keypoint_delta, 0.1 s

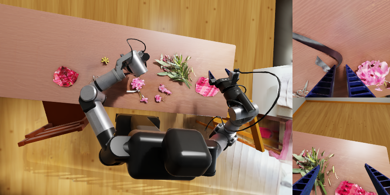R 577 909 101, -11 60 79, 99 0 13, 103. L 81 1100 108, 1 100 0, 84 -1 -54, 25. Camera 1141, 16 98 -6, 99 -16 0

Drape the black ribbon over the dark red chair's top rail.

L500509501494500503501500497
